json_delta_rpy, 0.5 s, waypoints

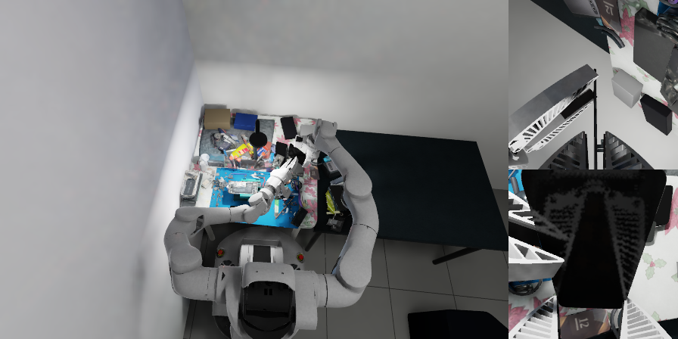R 680 -203 122, 14 6 -99, 98 -18 13, 64. L 652 -138 161, 84 -49 -23, 22 70 -69, 16. Camera -100 38 1399, 48 2 -87, 5 -100 1

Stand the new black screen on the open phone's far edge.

{"right": {"position": {"x": -0.1, "y": -0.1, "z": -0.1}, "rotation": {"roll": 0.0, "pitch": -0.1, "yaw": 0.0}, "grip": 0.50}, "left": {"position": {"x": 9.7, "y": -6.7, "z": -4.5}, "rotation": {"roll": 0.1, "pitch": 0.1, "yaw": 0.0}}}
